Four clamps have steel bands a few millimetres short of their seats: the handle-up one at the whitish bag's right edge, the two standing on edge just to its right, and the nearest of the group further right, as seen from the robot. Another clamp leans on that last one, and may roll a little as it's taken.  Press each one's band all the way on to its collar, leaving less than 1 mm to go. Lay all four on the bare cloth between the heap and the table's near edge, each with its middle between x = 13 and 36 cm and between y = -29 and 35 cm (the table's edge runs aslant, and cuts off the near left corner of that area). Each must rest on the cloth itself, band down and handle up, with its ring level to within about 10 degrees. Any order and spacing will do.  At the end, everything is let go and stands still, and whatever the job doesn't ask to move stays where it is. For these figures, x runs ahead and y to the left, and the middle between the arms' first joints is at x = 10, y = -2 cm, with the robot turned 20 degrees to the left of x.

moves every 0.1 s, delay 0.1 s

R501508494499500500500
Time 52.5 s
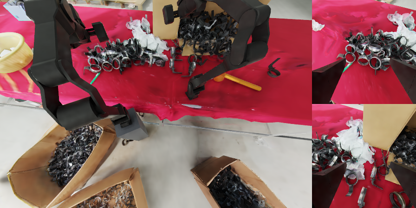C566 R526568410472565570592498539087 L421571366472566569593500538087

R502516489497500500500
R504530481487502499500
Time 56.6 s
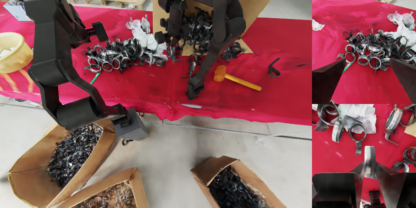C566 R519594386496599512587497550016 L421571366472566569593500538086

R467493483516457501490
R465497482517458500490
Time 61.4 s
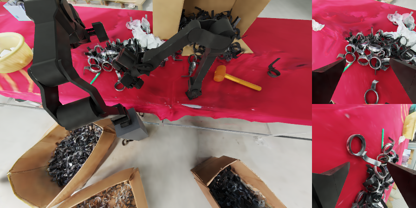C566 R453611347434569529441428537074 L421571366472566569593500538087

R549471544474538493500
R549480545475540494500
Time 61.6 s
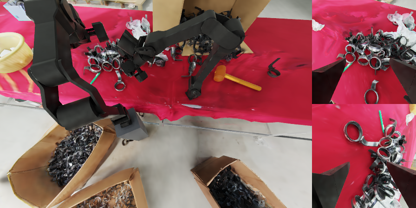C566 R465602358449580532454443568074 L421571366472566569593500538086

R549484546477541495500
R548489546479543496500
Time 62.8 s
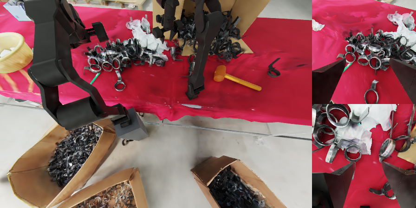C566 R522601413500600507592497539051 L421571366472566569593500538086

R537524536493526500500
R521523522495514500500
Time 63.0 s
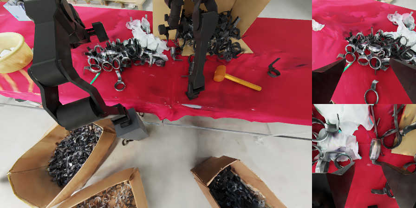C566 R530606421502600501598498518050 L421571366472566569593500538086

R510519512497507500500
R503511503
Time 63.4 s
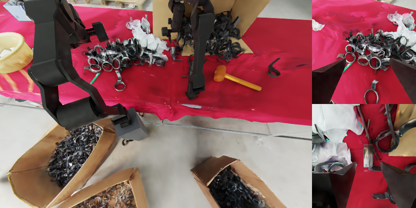C566 R535612425502600497600498508048 L421571366472566569593500538086

hold
hold
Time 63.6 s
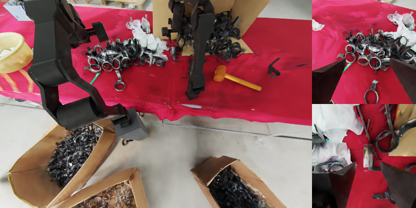C566 R535612425502600497600498508048 L421571366472566569593500538086

hold
R500506499
R500513498500501500500
R500521499
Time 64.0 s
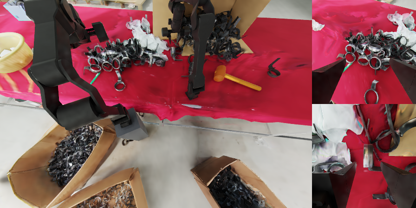C566 R535613425502600497600498508048 L421571366472566569593500538086

R500526500
R500522499500501500488
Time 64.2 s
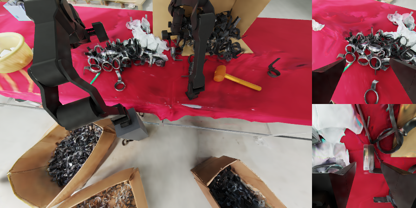C566 R535618425502600497600498507048 L421571366472566569593500538086

R500516499500500500488
R500507500500500500460
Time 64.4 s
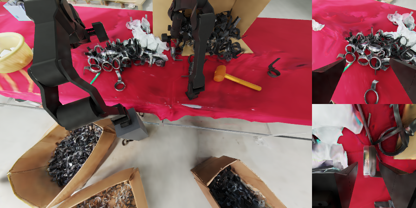C566 R535623425502600497600498507030 L421571366472566569593500538086

R500502500500500500470
R500500500500500500476
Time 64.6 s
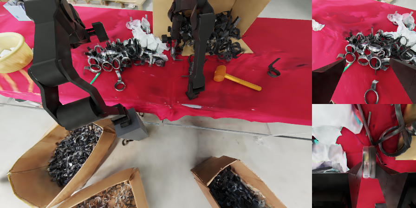C566 R535623425502600498600498507016 L421571366472566569593500538087

R500500500500500500485
R500500500500500500485
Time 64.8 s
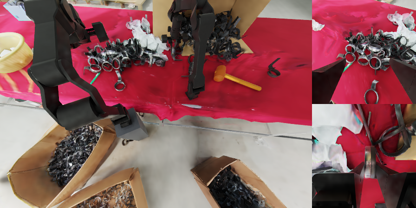C566 R535623425502600497600498507016 L421571366472566569593500538086

R500500500500500500485
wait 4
R500489500
R499478499
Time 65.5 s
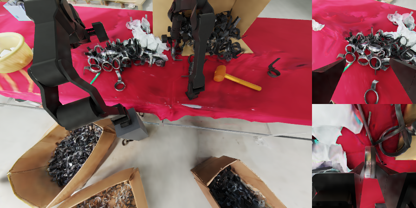C566 R535623425502600498600499507016 L421571366472566569593500538086

R493461493503499501490
R488451486504498501490
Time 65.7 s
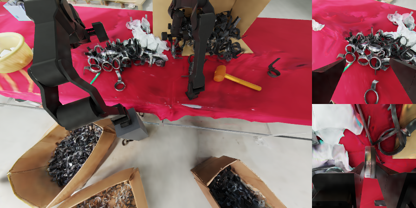C566 R534617424502600498600499507016 L421571366472566569593500538086

R476448473509485501490
R468451461511473501490
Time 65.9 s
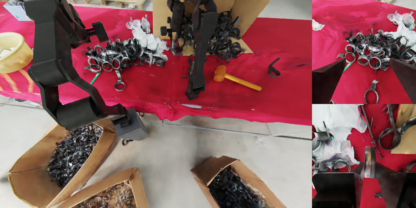C566 R531607421500600502599499510016 L421571366472566569593500538086

R462465455510461499490
R461477454509456496490
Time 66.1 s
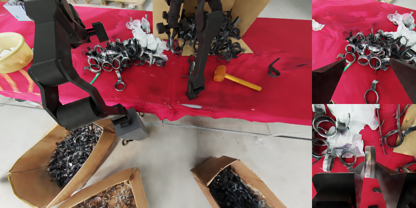C566 R524598413498600510595499532016 L421571366472566569593500538086

R463488455512455496490
R464493457515455498490
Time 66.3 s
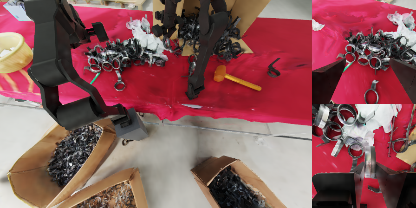C566 R516593404497599515580494559016 L421571366472566569593500538086

R466498460517456499490
R466501461517457499490
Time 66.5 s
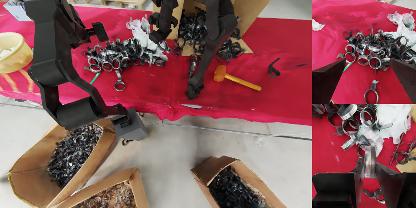C566 R507592394489596526552483584016 L421571366472566569593500538086

R466505460518457499490
R466506461519458500490
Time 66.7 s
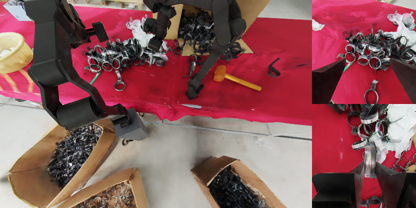C566 R501593388483594531532476592016 L421571366472566569593500538087

R465510460521458500490
R464512460522458500490
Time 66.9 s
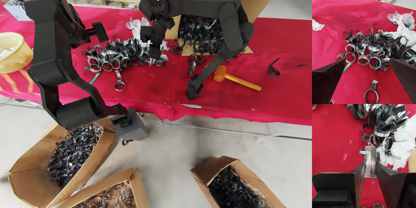C566 R495594380472589536504463593016 L421571366472566569593500538086

R464517458523459500490
R464520457523459501490
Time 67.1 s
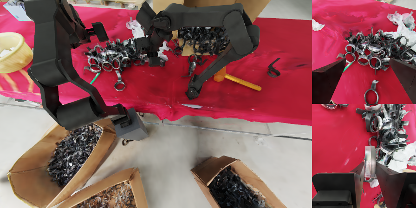C566 R485598369458582540472447580016 L421571366472566569593500538086

R462527455524460503490
R461532454525462504490
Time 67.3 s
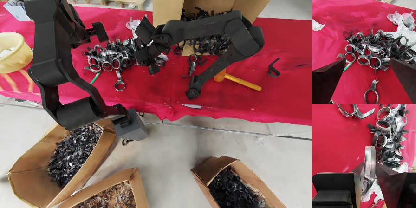C566 R478603360445575538453435559016 L421571366472566569593500538087

R465539458521469504490
R469544462516476503490
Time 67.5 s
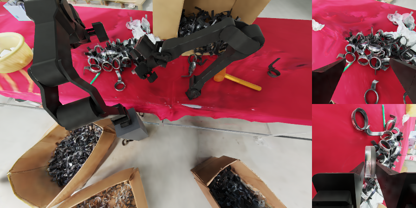C566 R470610351434567534443426535016 L421571366472566569593500538087

R480542475508486502490
R488536485503493501490
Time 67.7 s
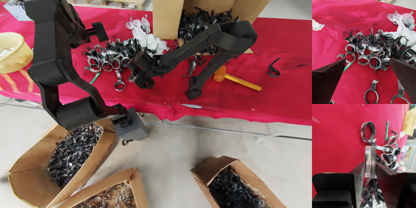C566 R466617346430564532441423526016 L421571366472566569593500538087

R495524495
R498516497
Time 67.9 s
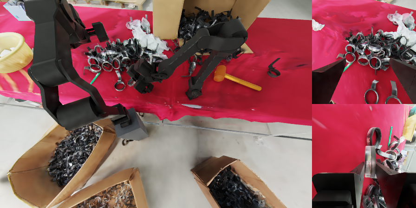C566 R465624344429563530441423522016 L421571366472566569593500538087

R500508499
R500503500
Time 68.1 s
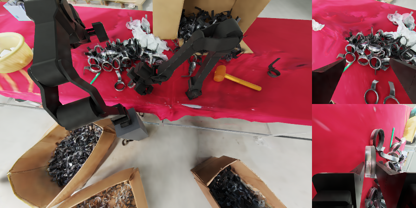C566 R464626344428563530441423522016 L421571366472566569593500538087

hold
hold
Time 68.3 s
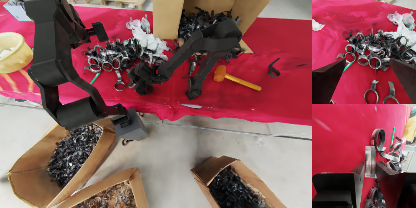C566 R464627344428563530441423522016 L421571366472566569593500538087

R500500500500500500524
R501500500500500500524
R500500500500500500540
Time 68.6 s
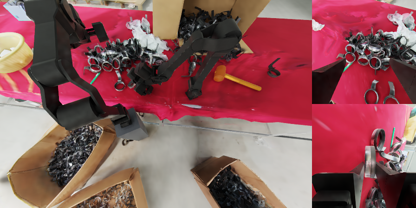C566 R464627344428563530441423522038 L421571366472566569593500538087

R501500500500500500523
R501500499500500500527
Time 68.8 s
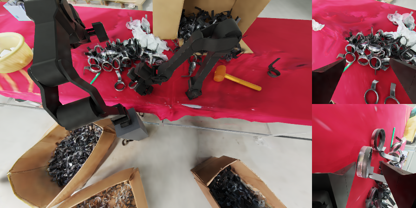C566 R464627344428563530441423522056 L421571366472566569593500538087

R500500499500500500514
R500500500500500500507
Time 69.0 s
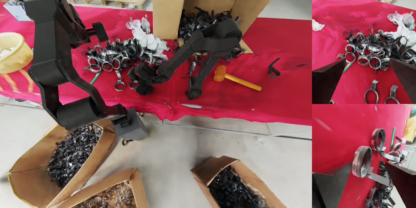C566 R465627344428563530441423522074 L421571366472566569593500538087

hold
hold
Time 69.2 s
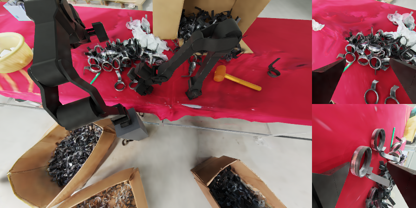C566 R465627344428563530441423522074 L421571366472566569593500538087

hold
R507493498
R513485496
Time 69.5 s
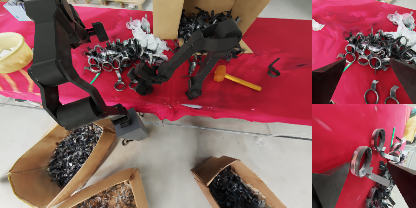C566 R465626344428563530441422522074 L421571366472566569593500538087

R522471498498502499500
R528461502496504498500
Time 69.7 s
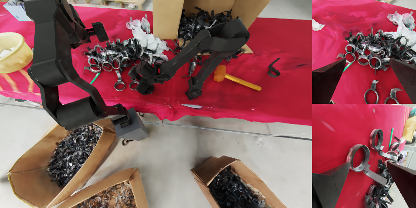C566 R469620343429563530441423523074 L421571366472566569593500538087

R541454511488514495500
R552454517480523492500
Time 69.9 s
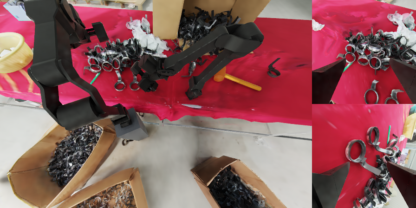C566 R476611345432567531441426531074 L421571366472566569593500538087

R560462522475532491500
R561471525474537492500
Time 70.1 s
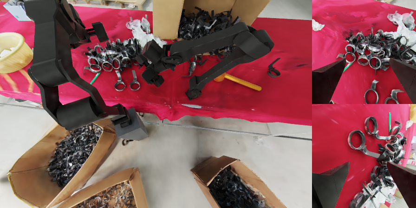C566 R488603349445577532446437556074 L421571366472566569593500538087

R559480526476541493500
R558485525478542493500
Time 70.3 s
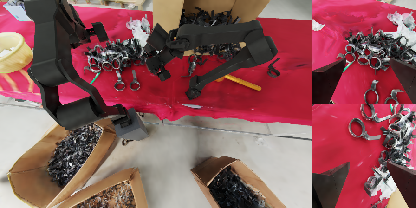C566 R500598355458585533463451579074 L421571366472566569593500538087

R555491524481544495500
R553493524482545497500
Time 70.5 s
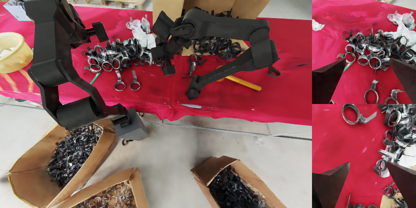C566 R512596360472591532487464592074 L421571366472566569593500538087

R550498523484544498492
R549499522485545498492
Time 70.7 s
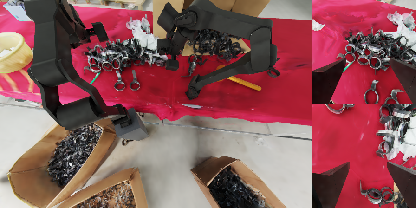C566 R522595364483594528518475595071 L421571366472566569593500538087

R547502521486546499491
R546503522487547500500
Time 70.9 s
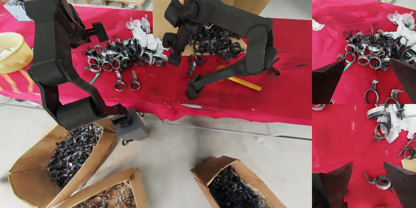C566 R532596369493597523546483587065 L421571366472566569593500538087

R546506522488546501491
R546508521489546501500
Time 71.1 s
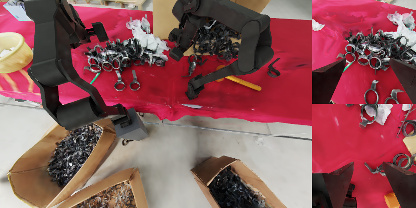C566 R541597373499599516572490569060 L421571366472566569593500538087

R548513522489547502491
R549516523489546502500
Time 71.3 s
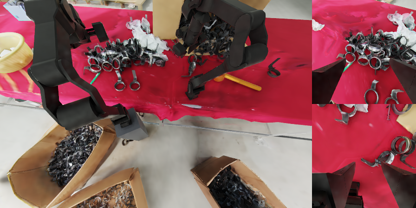C566 R551599377502600509590494542055 L421571366472566569593500538087

R546521521491540503500
R541524520493534502500
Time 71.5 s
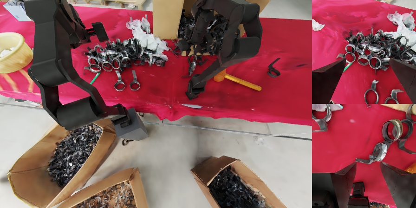C566 R558602380502600503598497521049 L421571366472566569593500538087

R526523513496521501500
R514520507499510501500
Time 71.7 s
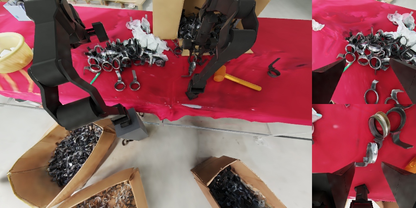C566 R565607384501600498600499500051 L421571366472566569593500538087

R504511502
R502504500
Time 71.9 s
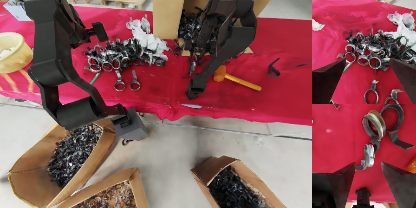C566 R568610385501600498600499494051 L421571366472566569593500538087

hold
hold
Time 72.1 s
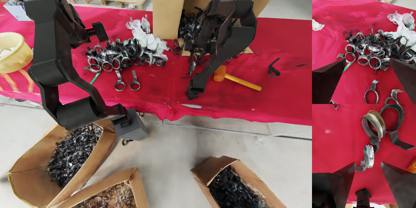C566 R568611385501600498600499494051 L421571366472566569593500538087

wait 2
R501504498
R502507496500502500500
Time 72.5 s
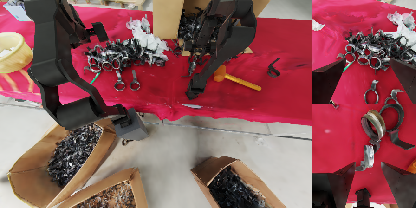C566 R568611385501600498600499494051 L421571366472566569593500538087

R502514497
R501520498
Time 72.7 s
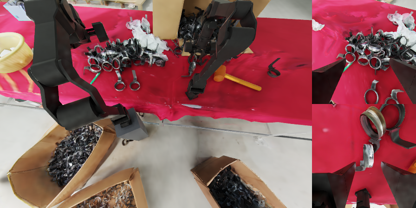C566 R568613384500600498600499493051 L421571366472566569593500538087

R501522499
R500522499
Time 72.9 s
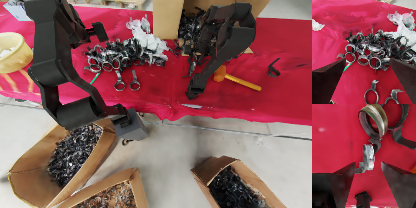C566 R569618383500600498600499492051 L421571366472566569593500538087

R500516499500500500486
R500511500500500500486
